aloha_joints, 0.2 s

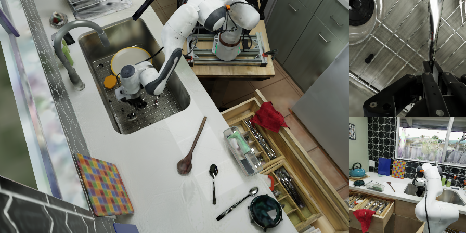R joints -47 44 -6 -92 8 136 -35, 421 -548 97, 0 1 -100, 39 92 1, 10. Camera 1115 -334 1382, -45 0 -89, -1 100 0
[-0.820, 0.766, -0.111, -1.614, 0.139, 2.381, -0.615, 0.11]

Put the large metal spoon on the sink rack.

[-0.842, 0.862, -0.101, -1.512, 0.139, 2.377, -0.649, 0.00]
